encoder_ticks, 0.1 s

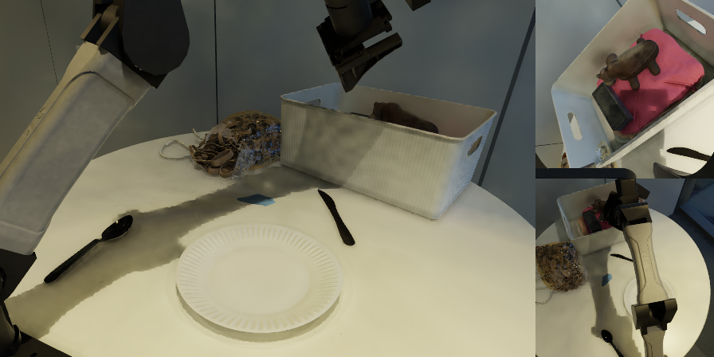R joints -29 132 146 -59 -10 36, 520 -222 237, 70 -19 -69, -65 -55 -52, 63. Camera -132 -358 342, 84 34 -43, 39 -92 4
1722,3550,3714,1379,1934,2456,63

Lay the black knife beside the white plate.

1685,3524,3661,1280,1924,2675,63
